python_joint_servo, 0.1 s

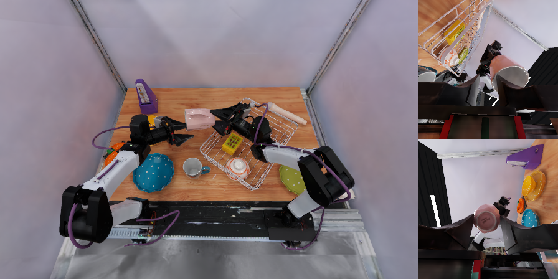R joints 31 93 44 57 -23 97, 337 14 268, 57 81 12, 2 14 -99, 68. L joints -8 69 38 10 50 -99, 292 110 237, 49 -84 -23, 48 4 87, 43. Camera -113 11 855, 51 3 -86, 2 -100 -2
right.servo_j([0.547, 1.629, 0.772, 0.995, -0.409, 1.699])
right.gripper.move(0.068)
left.servo_j([-0.144, 1.205, 0.660, 0.177, 0.869, -1.727])
left.gripper.move(0.043)

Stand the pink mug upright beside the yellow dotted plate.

right.servo_j([0.545, 1.632, 0.772, 0.992, -0.411, 1.699])
right.gripper.move(0.028)
left.servo_j([-0.151, 1.211, 0.664, 0.207, 0.831, -1.763])
left.gripper.move(0.042)
